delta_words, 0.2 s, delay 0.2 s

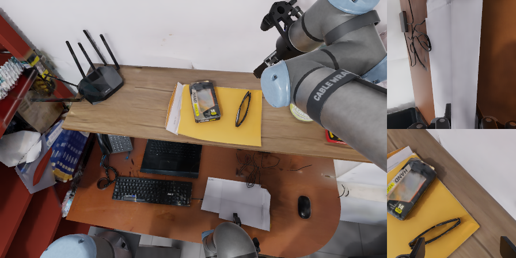R 170 546 482, -27 91 31, 75 0 66, 87. L 106 1278 150, 3 51 86, -13 85 -50, 28. Camera 1322, -7 88 46, 100 8 0

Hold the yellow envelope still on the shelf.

R right 0 open 1 L left 12 up 3 near 45 tipaway 0 open 11
